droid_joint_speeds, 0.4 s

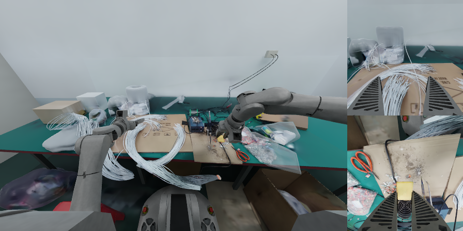R joints 15 -82 -91 -130 -38 27 70, 372 -287 124, 45 -7 -89, 16 99 0, 35. L joints 72 6 -13 -135 -4 64 -10, 499 318 180, 94 1 -35, 1 -100 0, 118. Base. Camera -118 23 573, 86 1 -50, 0 -100 -1

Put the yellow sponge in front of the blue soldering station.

[0.01, 0.22, 0.00, -0.20, 0.06, -0.19, 0.17, 0.76, 0.00, 0.00, 0.00, 0.00, 0.00, 0.00, 0.00, 0.01, 0.000, 0.000, 0.000]
